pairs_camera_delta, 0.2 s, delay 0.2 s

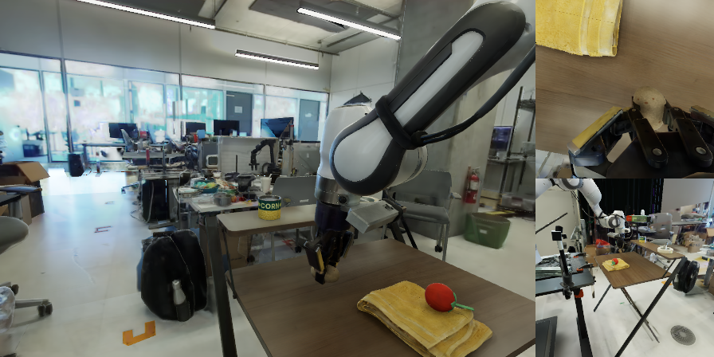R 123 204 556, -8 97 22, -74 9 -66, 30. Camera 367, 4 -98 -18

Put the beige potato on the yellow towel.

position x=+131 y=+0 z=-44 rotation rx=-3.1 ry=+7.6 rz=-1.3 grip=-30
